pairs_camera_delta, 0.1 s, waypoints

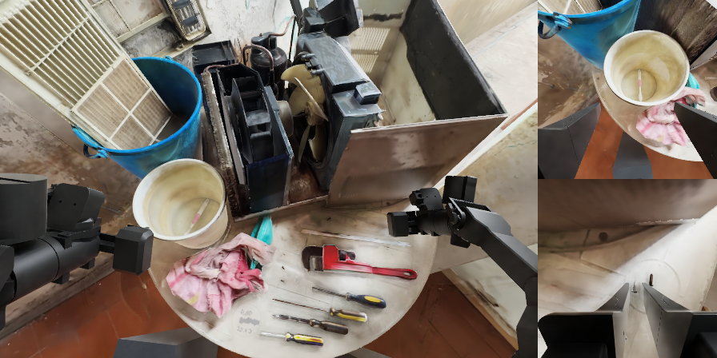R 397 121 738, -3 13 99, 100 -6 3, 14. L -253 83 446, 10 -10 99, 98 17 -9, 85. Camera 728, 0 -46 -89

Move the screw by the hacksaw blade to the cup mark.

R: position x=-1 y=+0 z=+0 rotation rx=+0.0 ry=-0.4 rz=-0.7 grip=-1 | L: position x=+0 y=+0 z=+0 rotation rx=+0.0 ry=-0.2 rz=-0.1 grip=+1
